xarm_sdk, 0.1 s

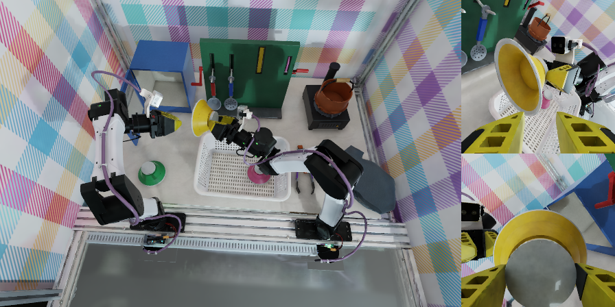R 304 103 242, 49 85 16, 73 -30 -62, 62. L 260 222 292, 33 -89 -32, -70 -46 54, 28. Camera -182 30 944, 46 2 -89, 5 -100 0
right.set_servo_cartesian([304.2, 103.2, 241.6, -75.3, -50.4, -41.4])
right.set_gripper_position(565)
left.set_servo_cartesian([260.2, 221.7, 292.4, 121.0, -51.0, -4.3])
left.set_gripper_position(260)

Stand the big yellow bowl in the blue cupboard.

right.set_servo_cartesian([304.1, 102.3, 245.2, -75.1, -50.5, -41.9])
right.set_gripper_position(192)
left.set_gripper_position(258)
